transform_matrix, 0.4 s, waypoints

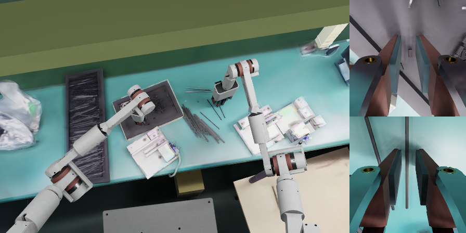R 587 -316 13, 1 0 -100, 26 -97 0, 14. L 548 11 15, -1 -1 -100, 94 -34 0, 14. Camera 136 -65 1342, 30 -4 -95, -11 -99 1
right matrix: 0.966 0.260 0.006 0.587 0.260 -0.966 0.001 -0.316 0.006 0.001 -1.000 0.013; gripper: 0.014
left matrix: 0.342 0.940 -0.006 0.548 0.940 -0.342 -0.007 0.011 -0.008 -0.003 -1.000 0.015; gripper: 0.014

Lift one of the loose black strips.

right matrix: 0.966 0.260 0.007 0.586 0.260 -0.966 0.001 -0.314 0.007 0.000 -1.000 0.010
left matrix: 0.335 0.942 -0.006 0.548 0.942 -0.335 -0.007 0.010 -0.008 -0.003 -1.000 0.015
